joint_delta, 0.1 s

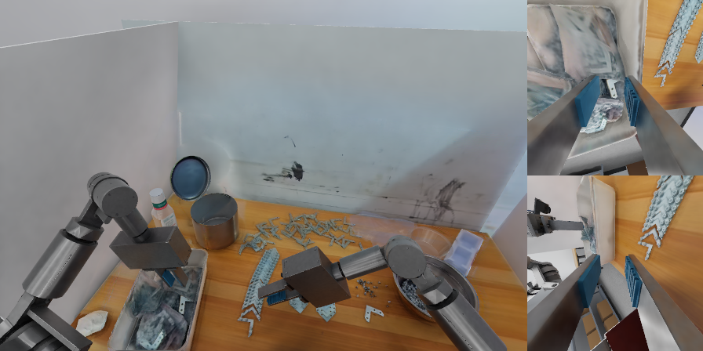R joints 132 -92 56 81 64 -78 -135, 351 -16 133, 1 82 -57, 0 -57 -82, 28. L joints -125 -93 119 -94 -31 118 -37, 400 210 115, -3 -25 -97, -12 -96 25, 28. Torso joints 111. Base. Camera 53 0 691, 81 -1 -59, 0 -100 1

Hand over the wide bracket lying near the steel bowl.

R500500500500500500500501 L497498500499499503498499 B500500500
